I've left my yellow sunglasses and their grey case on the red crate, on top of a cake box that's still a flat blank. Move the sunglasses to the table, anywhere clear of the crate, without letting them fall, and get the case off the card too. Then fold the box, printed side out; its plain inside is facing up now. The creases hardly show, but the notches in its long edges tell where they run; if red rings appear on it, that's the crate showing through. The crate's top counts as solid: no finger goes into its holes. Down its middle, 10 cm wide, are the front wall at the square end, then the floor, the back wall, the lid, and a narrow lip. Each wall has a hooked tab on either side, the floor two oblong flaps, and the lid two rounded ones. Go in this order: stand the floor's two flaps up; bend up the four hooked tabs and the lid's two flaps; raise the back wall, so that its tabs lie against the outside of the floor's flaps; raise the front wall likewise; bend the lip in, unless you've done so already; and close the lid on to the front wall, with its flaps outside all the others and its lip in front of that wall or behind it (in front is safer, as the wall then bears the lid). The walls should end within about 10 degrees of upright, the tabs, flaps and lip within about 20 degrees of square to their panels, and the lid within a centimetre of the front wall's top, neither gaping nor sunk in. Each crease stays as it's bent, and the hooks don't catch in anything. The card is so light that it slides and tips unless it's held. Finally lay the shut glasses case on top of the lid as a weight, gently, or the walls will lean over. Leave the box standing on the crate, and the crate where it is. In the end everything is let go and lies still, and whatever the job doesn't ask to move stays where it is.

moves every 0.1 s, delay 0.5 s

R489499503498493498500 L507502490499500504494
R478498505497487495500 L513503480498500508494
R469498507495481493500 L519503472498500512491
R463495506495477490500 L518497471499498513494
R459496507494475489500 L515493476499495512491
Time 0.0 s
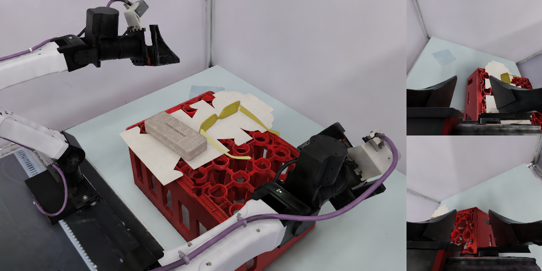C541 R569629381569520570552553433086 L477624479580521556559462429087

R457499509493473489500 L512495477499493512494
R456501510492473489500 L512498478498493513491
R457502509492473489500 L512499477498493514494
R457498508493473488500 L512498477498493514491
R457494507495473487500 L511498477499493513494
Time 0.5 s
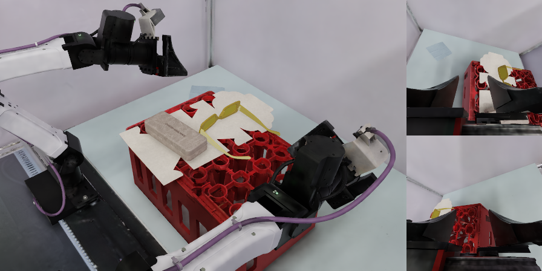C541 R560627383555519581567547443086 L486627466579536550561471426073

R457489507496473487500 L510499476499494513491
R457486507496472486500 L510500476499494514494
R457485507497473486500 L510500476498494514491
R457488506496473487500 L511500475498494514494
R460493506496474488500 L508502477499494513491
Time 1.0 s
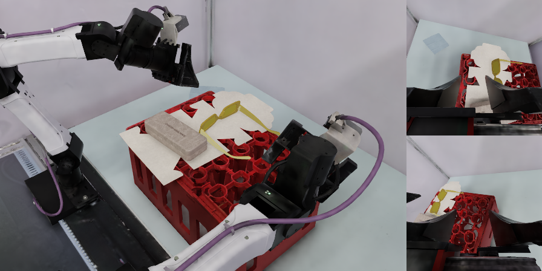C541 R546631387531524592585537462086 L494629454570551550566481427061

R465496505495477490500 L505501480500495512494
R471498504496480491500 L501501484500495511500
R480498502497486493500 L496498492501495508500
R483497501498488494500 L496496495501495506494
R485496501499490495500 L496496496501496505494
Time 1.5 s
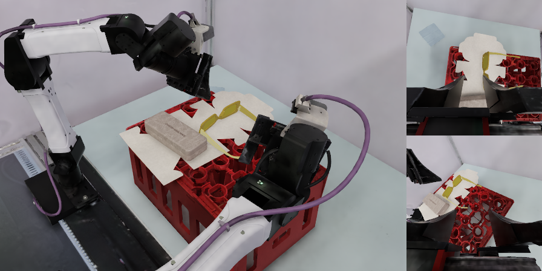C541 R532627390505526596596525488086 L502630442560563549569490428048

R485495502500489495500 L499495495502497504500
R485495502500490495500 L500496494502498504500
R486494502500490495500 L499497494502498504500
R486494502500490495500 L500496495502497504500
R486493502500491495500 L500495495502497504500
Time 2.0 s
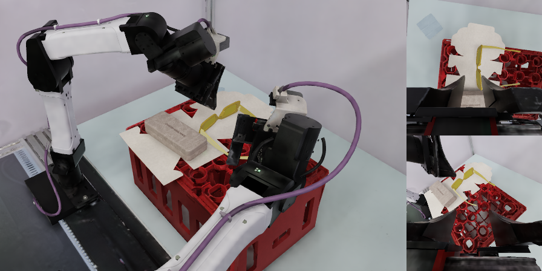C541 R526627391493531595598520501086 L504631437553569549571496430040

R489495501500492496500 L499495498502497503500
R492495500500494497500 L496496500502498502500
R495495500501496497500 L494495503502498501500
R496495500501496498500 L495494503502498500500
R496494500501496498500 L496494503502498500500
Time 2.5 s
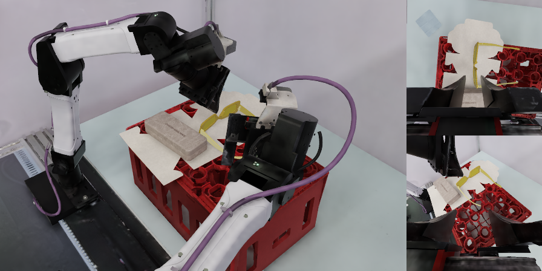C541 R522627392486533594598517508086 L506632434549572549571499430040

R496494500501496498500 L496493502502498499500
R497495501501497498500 L497494502502498499500
R497497500 L499495502
R498500500 L499497501
L500498501
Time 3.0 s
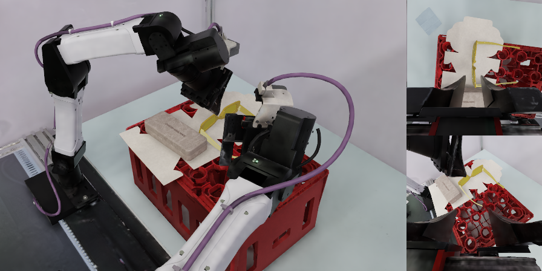C541 R521627392484533593598516511086 L506632434547573549572500430040

hold
hold
hold
hold
hold
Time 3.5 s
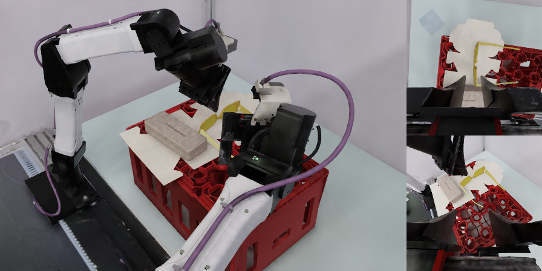C541 R521626392483533593598514513086 L505630434547572551573501432040

L501514498500502500500
L502527496
L502537496
L503533497500502497500
L506517498499502494500
L506505499498502492500
L506495499498501492500
L503493500499501494500
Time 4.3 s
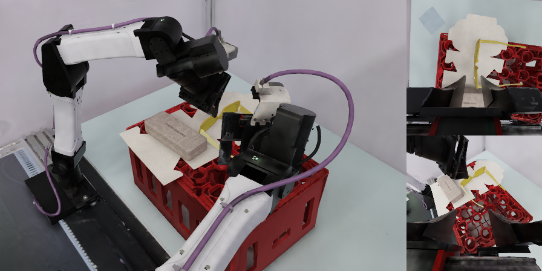C541 R520626392483533593598514513086 L504641434543574552572507431040

L501493500499501496460
L500495500499501497460
L500495500499501497474
L499495500499501497500
L499496500499501497500
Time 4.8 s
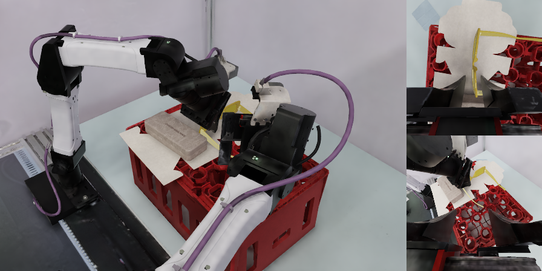C541 R520626392483533593598514513086 L505645433546573551572504431040

L499496500
L500485500
L501475500
L501465500
L501460500
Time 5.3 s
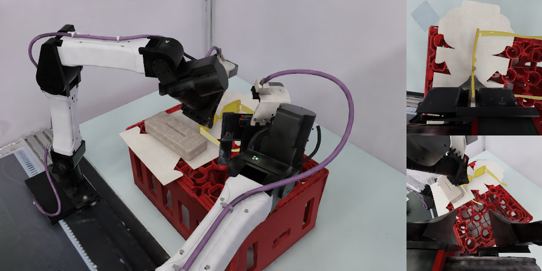C541 R520626392483533593598514513086 L505644433547572551572501431004

L498480500501501506496
L495501501502501509496
L493514501502501511496
L496514501501501509496
L498513501501500508496
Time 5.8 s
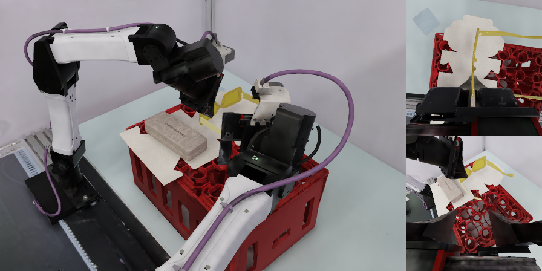C541 R520626392483533593598514513086 L507630433554568550572493431005

L500511500501500507496
L501509499500500505496
L501503499
L499497500
L499495500
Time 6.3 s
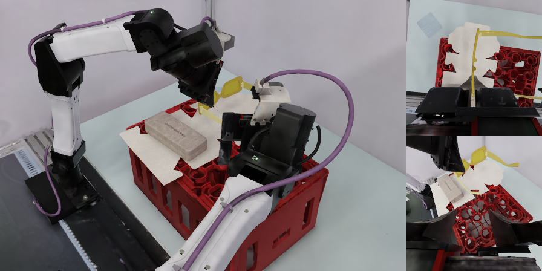C541 R520626392483533593598514513086 L505629433551570550572497430005

L500496499
L500497499
L500498500
L500498500
L500497500
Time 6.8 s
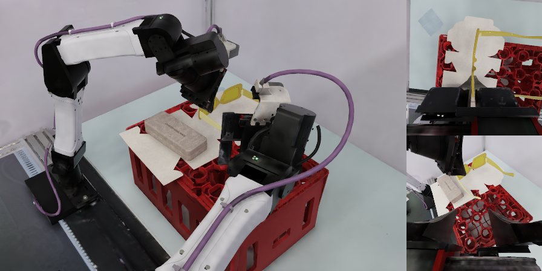C541 R520626392483533593598514513086 L505632433547572551572502430005

L500497500
L500497500
R496500504500498499500 L491498512
R491501507499496498500 L481498524
R487502510499494498500 L473498535
R491502508499496498500 L478499530
R493503508499496497500 L482501528501500499496
R493502509499496496500 L485507526
R490502511499494495500 L480512531
R492503508499496496500 L485508527
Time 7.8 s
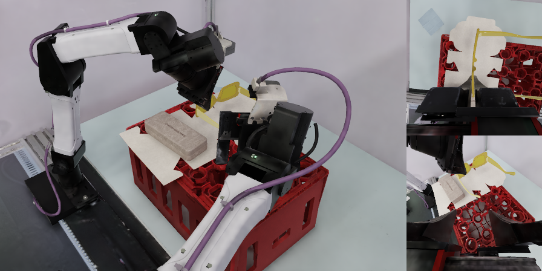C541 R517626394479533592597514517086 L500631438547572550572501431005

R493504508499496495500 L484504527
R492504508499495495500 L485504527501502500496
R490504510499494495500 L480509532
R493504508499495496500 L485508527
R493505507499495496500 L485507526
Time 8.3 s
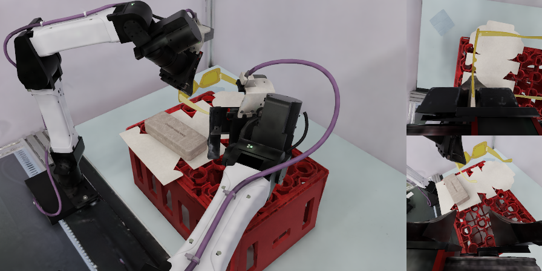C541 R513627398473535589596514524086 L490630451546572552574501433005

R492504508499495495500 L486507527500503501496
R489504509498494495500 L481510532500503501496
R491504507498495495500 L486508526
R492506506498495496500 L487507525500504501496
R492507506498495495500 L488507526500504501496
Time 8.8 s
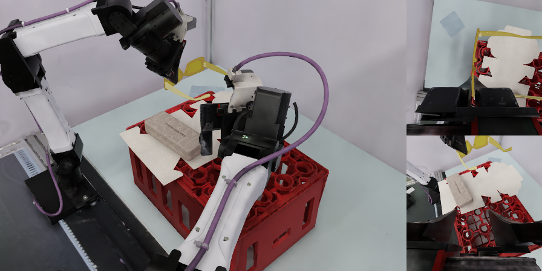C541 R509627401467537587594511531086 L481629463546571553575500434005

R489507508497494495500 L483509533499504501496
R492507506497495496500 L487509527500503501496
R492507506497495496500 L488507526500505500496
R492508506497495496500 L488507527500505500496
R489507508497493495500 L484508533500504500496
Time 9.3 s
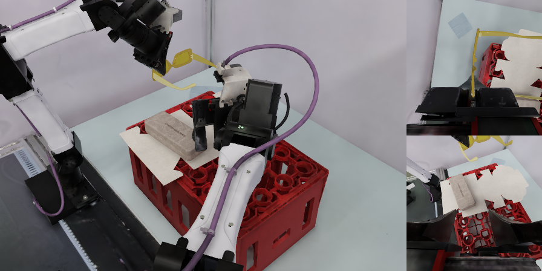C541 R504627405462539584592509538086 L472629475544572554577500436005

R491507506498495496500 L488508528500504500496
R491507505498495496500 L489509526500505500496
R490507506498494496500 L489510528500506499496
R488507508497493495500 L485511533500505499496
R486508511497492495500 L485522534500504499496
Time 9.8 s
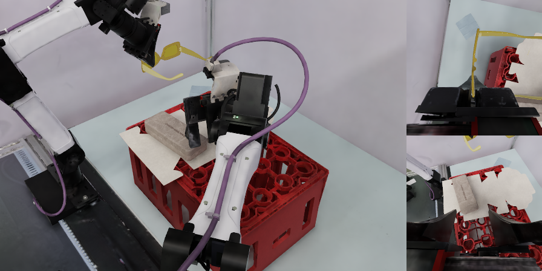C541 R500628409458542580590507544086 L463630486542572555579501439005

R484510511496491494500 L490533530500506499496
R487509507497492495500 L499534522499507500496
R488508506497493495500 L504538515500506499496
R490509505497493495500 L509538512502506497496
R488507507497493495500 L509547510502504497496
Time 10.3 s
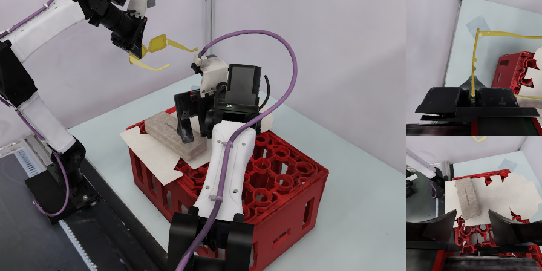C541 R494629413452544576586505551086 L452632498541572556580501440005

R487508508497492495500 L507549508502503497496
R487510507496492495500 L508544510504502496496
R488510506496492495500 L508543510505502496496
R492509503497494496500 L508530510505502496496
R492509503497494496500 L508531510505502496496
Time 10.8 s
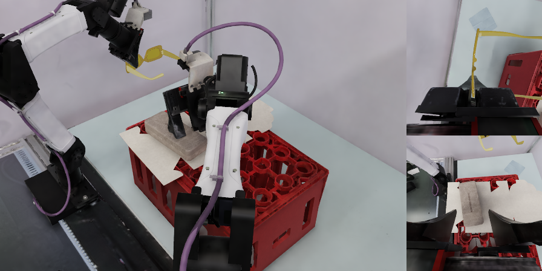C541 R489629417447547571581503558086 L450646501541575552578500438005

R490509503497493496500 L508533510505502496496
R488507506497492496500 L507544508504501496496
R490508503497493497500 L506536506503501497496
R495509499497495497500 L506536508503501497496
R499508495497497498500 L507537510503501496496
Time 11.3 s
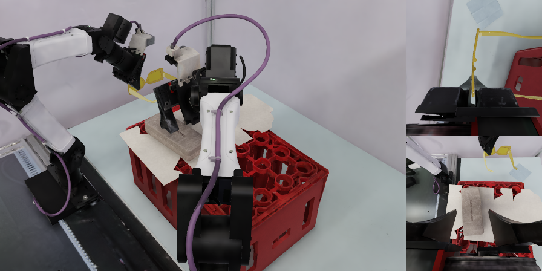C541 R484631421444551565576502564086 L451662501541575552578501438005

R500505495498498499500 L506547508502501497496
R499504496 L504542504
R499505496 L505536505502501497496
R499504496 L506528507503501496496
R499504497 L506528506503501497496
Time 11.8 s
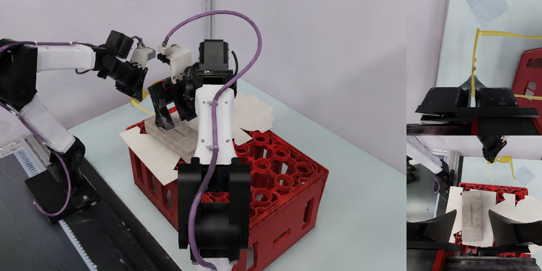C541 R481631424442553561573501569086 L451674502542573554578501438005

R499503497 L504526503501501498496
R499502498 L503522502
R499502499 L503519502501501498496
R499502499 L502519501
L501520499
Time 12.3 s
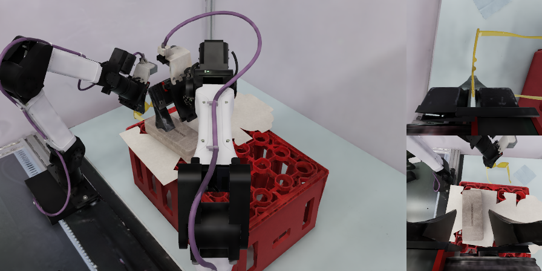C541 R481632423442554560572501569086 L451688502541573554579501438005

L501520498
L501520498
L501520498
L500517497
L500513497
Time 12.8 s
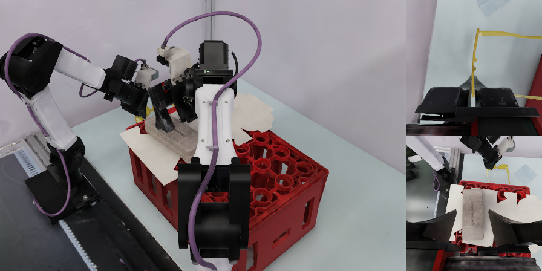C541 R481632423441554560572501569086 L452693503542573554579501438005

L500510497
L500510497
L499511496
L499511496
L499510496
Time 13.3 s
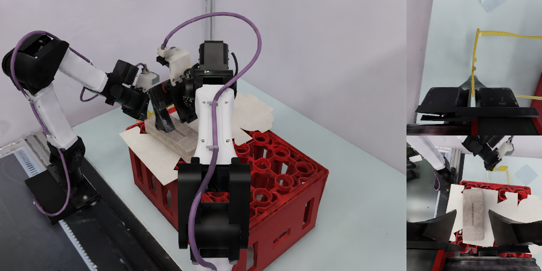C541 R481633423441555560572501570086 L452696503542572555579501438005

L500506498
hold
hold
hold
hold
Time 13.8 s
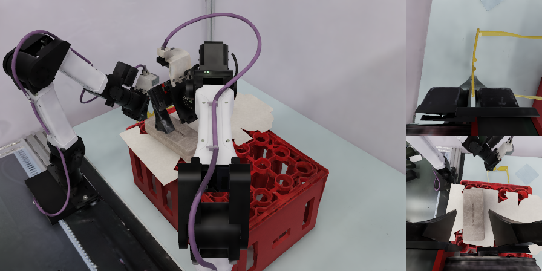C541 R481633423441555559572502570086 L452698503542573554578500438005

hold
hold
L499501499
hold
hold
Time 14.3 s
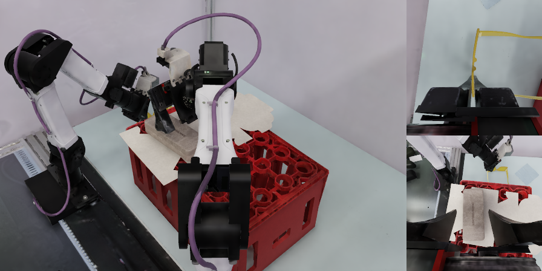C541 R481633423441554560572501570086 L452698503544572554578500437005

hold
R502510499
R504521497
R504528497
R503522498
R502504501506500499500
R502494503508500499500
R503491502506501499500
R503491501505501499500
R503491500504501499460 L499501499500500500531
R504491499503501499460 L500501499500500500531
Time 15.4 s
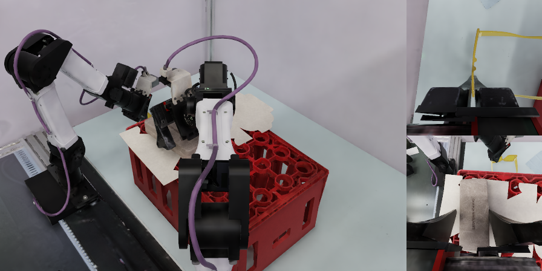C541 R481646422441557557571505570086 L452698503544572554578500437005

R504491498503501499460 L500501499500500500527
R503491498503501499460
R503491498503501499460
R503491499503500499460
R503493500
